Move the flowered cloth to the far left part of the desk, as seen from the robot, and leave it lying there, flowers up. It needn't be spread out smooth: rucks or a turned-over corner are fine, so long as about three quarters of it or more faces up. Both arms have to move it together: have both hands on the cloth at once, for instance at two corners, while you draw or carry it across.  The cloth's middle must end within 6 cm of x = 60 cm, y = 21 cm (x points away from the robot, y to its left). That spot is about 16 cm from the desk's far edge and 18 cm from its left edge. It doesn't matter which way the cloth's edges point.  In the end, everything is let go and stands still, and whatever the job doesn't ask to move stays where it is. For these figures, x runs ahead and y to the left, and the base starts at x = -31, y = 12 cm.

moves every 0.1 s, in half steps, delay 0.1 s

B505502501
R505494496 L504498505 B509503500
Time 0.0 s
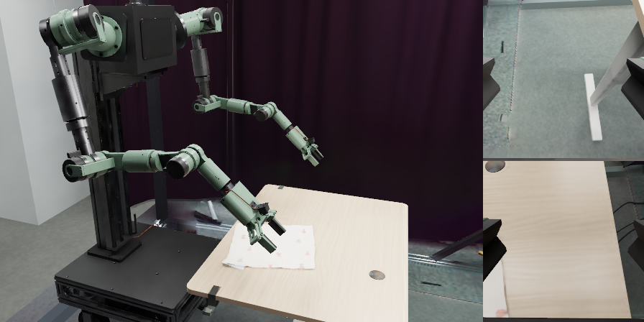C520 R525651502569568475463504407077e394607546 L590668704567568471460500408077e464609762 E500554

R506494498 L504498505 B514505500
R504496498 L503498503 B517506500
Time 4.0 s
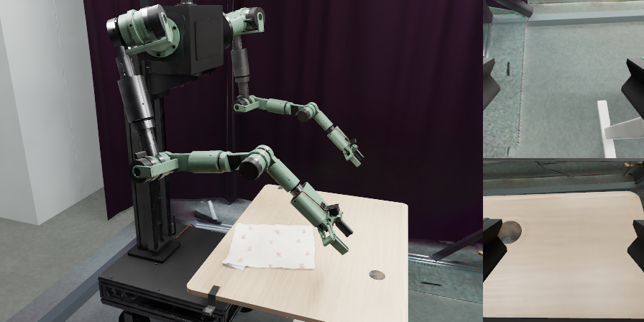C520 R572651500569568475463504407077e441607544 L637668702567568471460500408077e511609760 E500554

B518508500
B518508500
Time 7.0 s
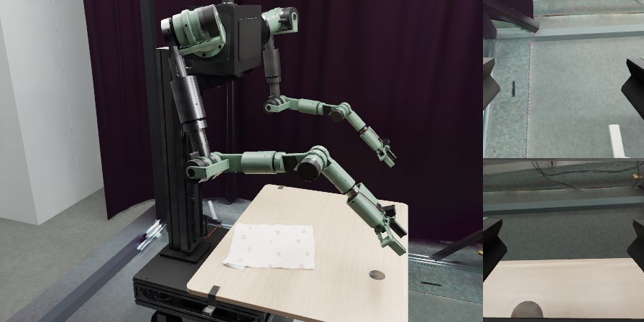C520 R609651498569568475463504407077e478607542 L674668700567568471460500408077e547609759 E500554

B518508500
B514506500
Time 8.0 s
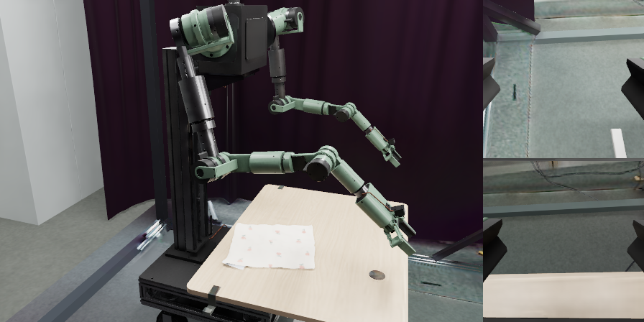C520 R614650498569567475463504407077e483607542 L679668699567568470460500409077e553609759 E500554

R463502515499496503500 L444494447503518503500
R450502520499494503500 L420490427505524502500
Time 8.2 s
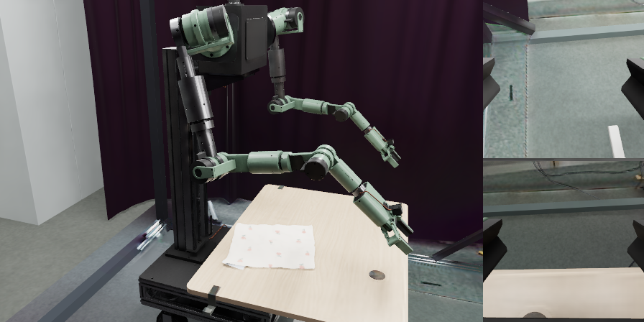C520 R612650499569568476463505407077e480608543 L676667695565569468455500411077e552609759 E500554

R440504522502494504494 L410488418503526503495e486496525
R438504523500494504494 L406492413503528503495e495494526
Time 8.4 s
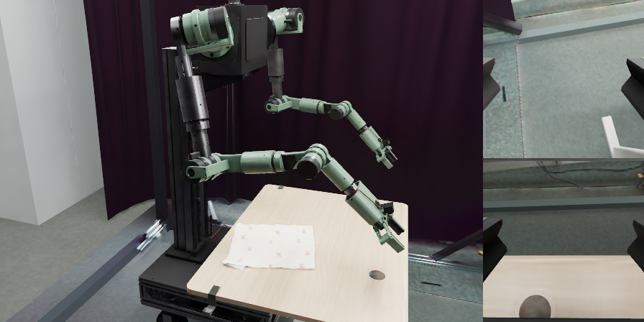C520 R607650502569568478465505406076e475608543 L666665686561570463446502416077e550609760 E500554

R438508523500494504493 L406492411505530502493
R439508525500494504500 L406492413505528502500
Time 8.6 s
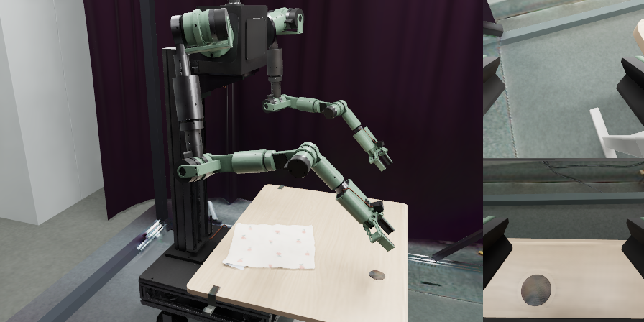C520 R600651505569569479467504406070e469609544 L656664677556571458438502422071e549609762 E500554

R436508524499494503500 L406494413503528503500
R436510524499494503500 L406496413503528503500e513498501
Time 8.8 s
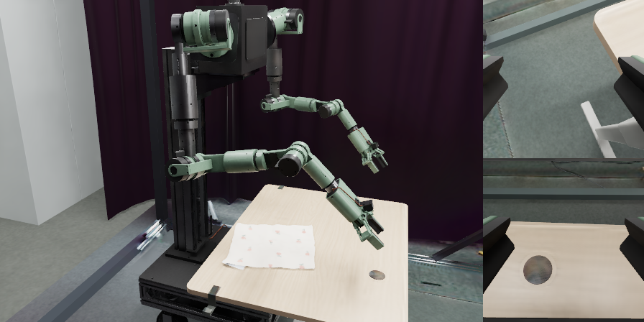C520 R594651507568570481470503405069e463608544 L646663668551572453430503429070e548609761 E500554

R436512524500494504495 L406496413503528503500e523498497
R439512525502492504495 L406494411505530502500
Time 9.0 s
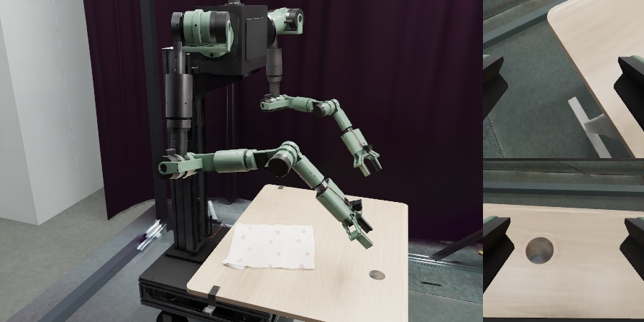C520 R587652510568571482472503404069e456608545 L635664658544574449422503437070e549608761 E500554

R439512525502492504495 L408496412505530502494
R438512523500494504500 L407496410503530503494
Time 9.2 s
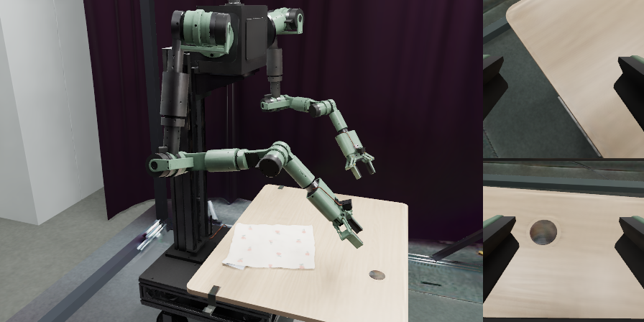C520 R580653513568572484475503403064e449607545 L625664650537576446416504446069e550609759 E500554

R436514524500494504500 L407498410503528503493e534500467
R436516524500494504500 L407498410503528503500e543498461
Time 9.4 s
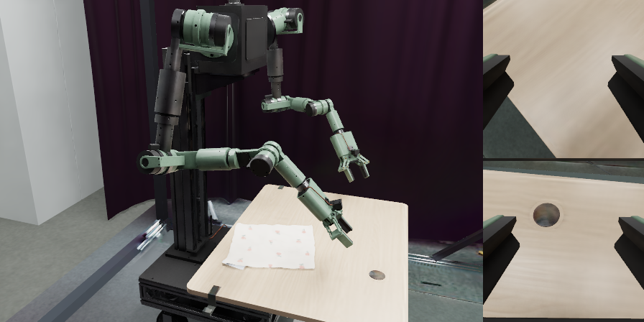C520 R574654515567573486477502403064e443605545 L614662639530576443410503456063e552609755 E500554

R438518523500494504500 L408498410505530502500
R439518525499494503500 L406500411505528502500
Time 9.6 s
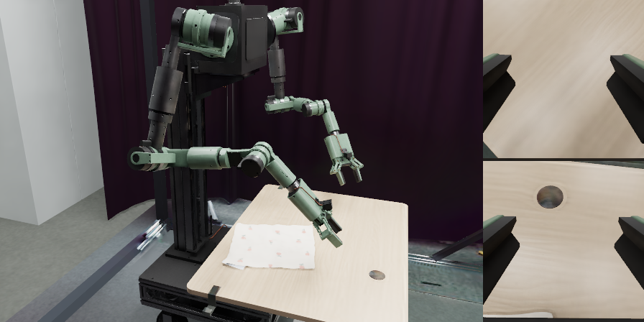C520 R567656518566574487479502402064e436603546 L604662630523578441406503466062e556608751 E500554

R437518526499494503500 L407500408503528503500
R436520524500494504500 L408502410503530503500e549488435
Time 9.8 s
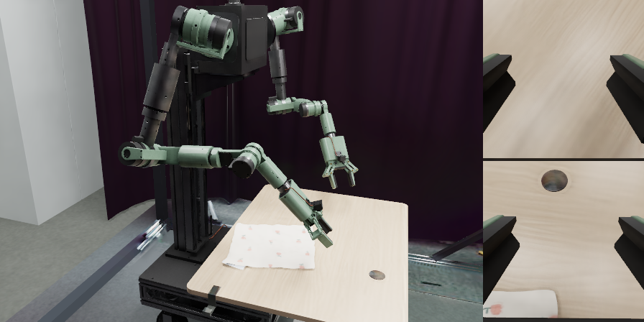C520 R561658521566574488481501402064e429600547 L594663620516579441403502477062e559608744 E500554

R438520523501494504500 L408504410503530503500e557482432
R439520525501494504500 L409502409504530500500
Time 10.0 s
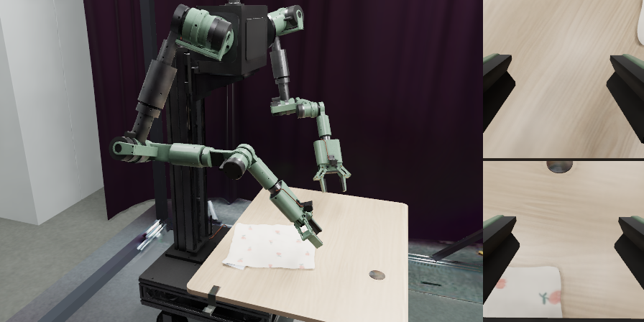C520 R554660523565575490484501401064e423597547 L583664611508580441401501488062e563607736 E500554

R443520523500494504500 L418504419503526501500
R447520519499494503500 L424500423503524503500e536472423
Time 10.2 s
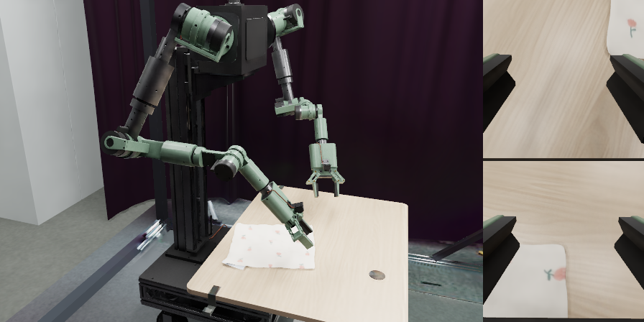C520 R548662526564576492486501401064e417594547 L574664602501581441400501499062e566605728 E500554

R462514513 L445500445503516503500e546472443
R476510510501498502500 L468500463500510500500
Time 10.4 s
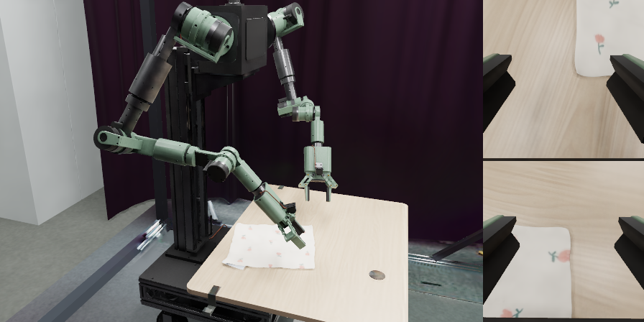C520 R543663528564576493488500401064e413591547 L566664594496582443400500507062e569602720 E500554

R489504505 L489498483
L495498498e511496495
